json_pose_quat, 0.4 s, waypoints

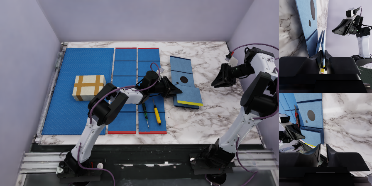R 363 -389 103, 26 54 -80, -8 -81 -58, 19. L 343 -192 75, 18 -95 -24, 7 -23 97, 7. Camera -94 40 851, 49 -3 -87, -6 -100 0
{"right": {"position": [0.363, -0.389, 0.103], "rotation": [0.296, -0.945, 0.080, -0.113], "gripper": 0.019}, "left": {"position": [0.343, -0.192, 0.075], "rotation": [0.615, 0.783, 0.082, 0.052], "gripper": 0.007}}

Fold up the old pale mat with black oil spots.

{"right": {"position": [0.363, -0.390, 0.103], "rotation": [0.296, -0.945, 0.079, -0.113], "gripper": 0.020}, "left": {"position": [0.337, -0.196, 0.155], "rotation": [0.683, 0.726, 0.055, 0.066], "gripper": 0.000}}
